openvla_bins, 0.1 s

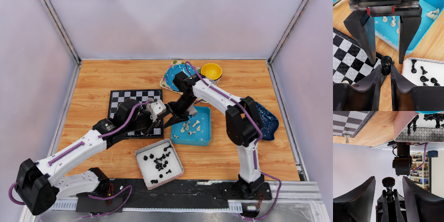R -15 48 916, -55 69 48, 52 73 -44, 41. L -39 46 878, 71 -14 69, 52 77 -37, 12. Camera 958, -2 -51 -86

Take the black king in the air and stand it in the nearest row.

135 124 125 128 129 128 124 127 128 126 128 128 128 0
